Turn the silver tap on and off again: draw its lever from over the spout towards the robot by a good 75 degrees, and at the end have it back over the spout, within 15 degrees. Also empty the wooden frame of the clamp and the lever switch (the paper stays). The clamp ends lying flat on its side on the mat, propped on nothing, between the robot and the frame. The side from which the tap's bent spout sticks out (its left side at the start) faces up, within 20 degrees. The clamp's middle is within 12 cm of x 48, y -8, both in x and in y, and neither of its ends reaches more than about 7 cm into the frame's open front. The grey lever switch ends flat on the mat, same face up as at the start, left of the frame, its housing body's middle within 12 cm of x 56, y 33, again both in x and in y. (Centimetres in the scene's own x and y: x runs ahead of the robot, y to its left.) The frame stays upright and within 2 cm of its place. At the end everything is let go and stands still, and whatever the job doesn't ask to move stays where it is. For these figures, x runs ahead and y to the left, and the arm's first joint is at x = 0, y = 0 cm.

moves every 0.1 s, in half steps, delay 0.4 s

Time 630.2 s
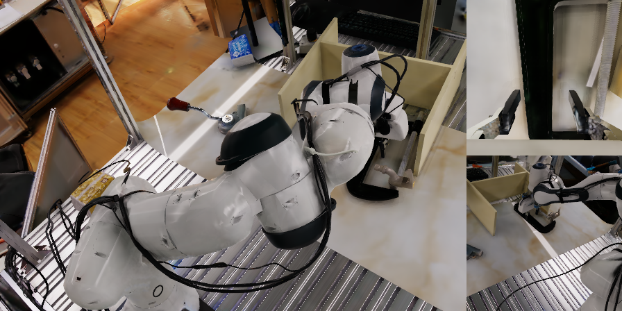C548 R547741447507600495586491450066e492635352

R501522518505498504500
R499522517505498504500
R499522517505496504500
R499520514505496504500
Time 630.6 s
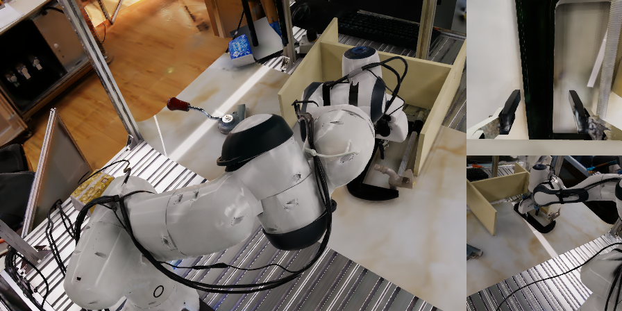C548 R548742447506600495586492450066e492636352

R499514512
R501506506
hold
R501496498
R498494499
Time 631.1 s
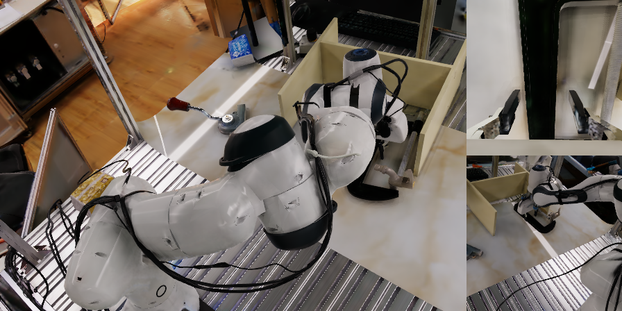C548 R547744449505600497587494451066e493638352

R497494498
R497494498
R497496498
R497496498
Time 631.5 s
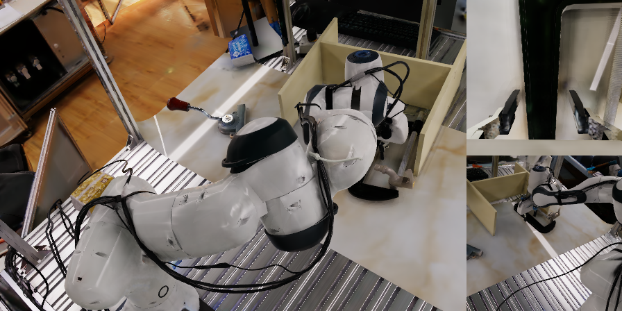C548 R548745449505600498587495451066e493639353

R497496498
R497496498
R497496498
R496496499500500500460
R493496500500502500460
R494496498500502500460
R497498498498502499460
R497498498498502499460
R497498498498502499460
R497498498
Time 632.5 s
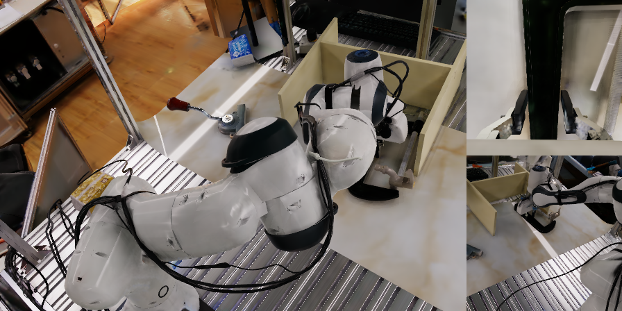C548 R547745450505600498587495451043e493639353

R497498498
R497498498
R497498498
R497498498
R497498498
R497498498
R500498497
R500498497
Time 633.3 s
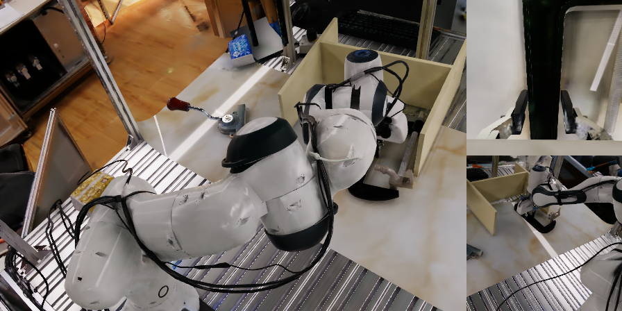C548 R547745450505600498587495451043e493639353

R502498497
R502498497
R484498488
R469496478500502500490
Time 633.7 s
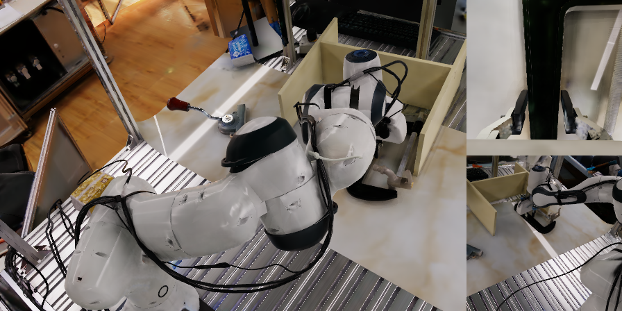C548 R547745450505600498587495450043e493638353

R450496469500504500490
R439496461500506500490
R500500500500500500490
R500500500
R514500505
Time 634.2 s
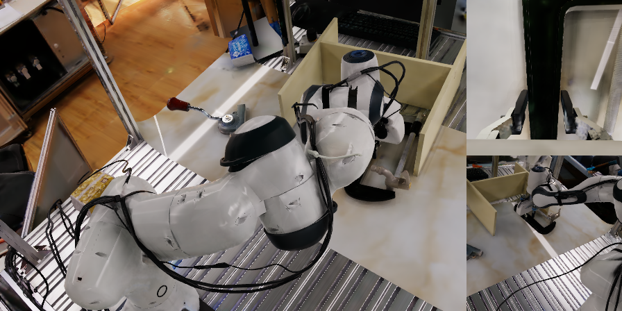C548 R544745449505600497586494450043e492637352

R514500505
R514500505
R514500505
R514500505
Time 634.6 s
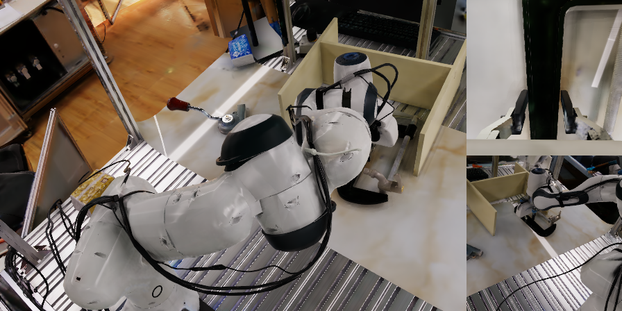C548 R541745448505600496586494449043e492635351

R514500505
R514500505
R514500505
R509500505
R506500502
R501500498500500500490
R495500496500502500490
R486500492
R480500487502504501490
R471500482
R461500478502506501490
R454500472502508501490
R448500470502508501490
R444500467500510500490
R443500469500510500490
R443500469500510500490
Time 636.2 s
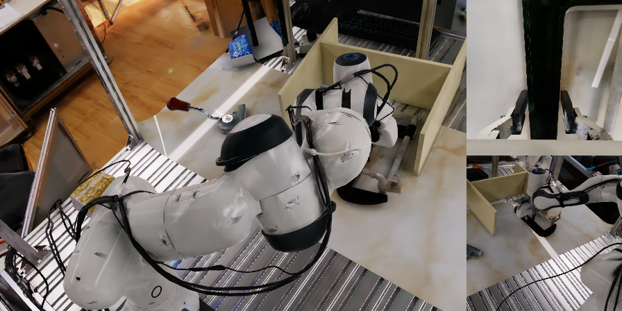C548 R540745447505600497585494448043e492634350

R444500472500510500490
R444500472500512500490
R444500474500514500490
R444500474500514500490
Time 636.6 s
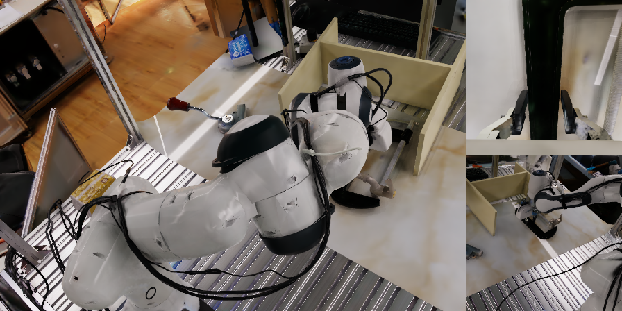C548 R536745445504600497583495445043e491632348

R443500476502516501490
R500500500500500500490
hold
hold
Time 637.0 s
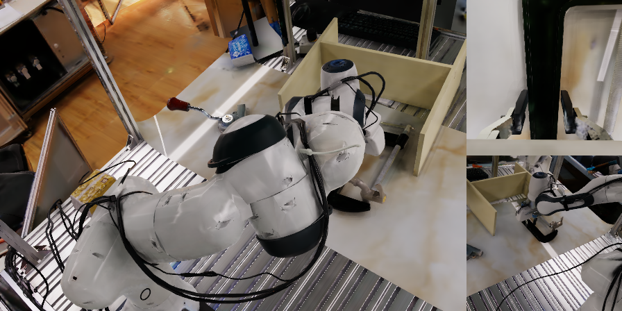C548 R531745443504600496580495441043e490630346

hold
hold
hold
hold
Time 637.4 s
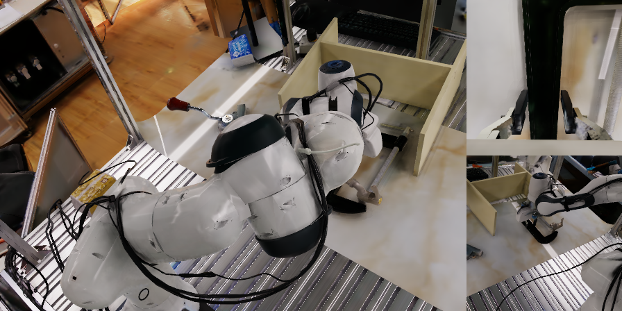C548 R531745443504600496580495440042e490630346

hold
hold
hold
hold
R497500500500504500490
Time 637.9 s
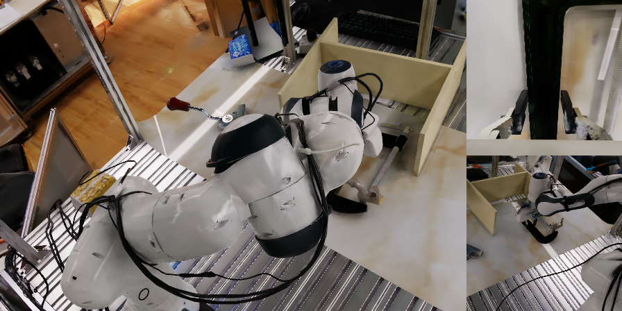C548 R531745443504600496581495441042e490630346

R493500500500506500490
R488500499500508500490
R484500498500510500490
R478500499500514500490
R474500498500516500490
R470500497500516500490
R465500496500516500490
R461500495500514500490
R458500493500514500490
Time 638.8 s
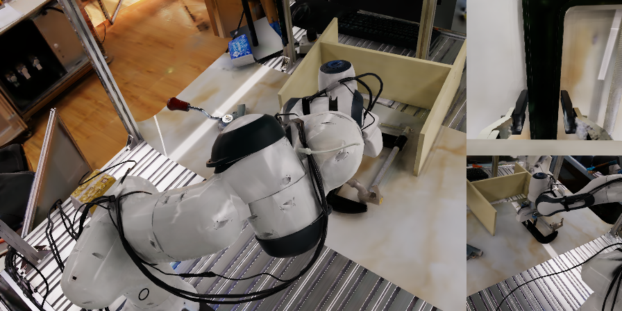C548 R531745443504600496579494440042e490630346

R455500493500514500490
R450500492500514500490
R449500491500514500490
R447500490500514500490
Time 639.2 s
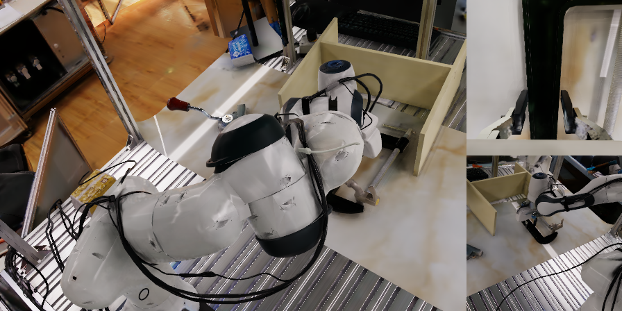C548 R531745443504600496577494436042e490630346

R446500488502514501490
R446500488502512501490
R444500487502512501490
R445500486502512501490
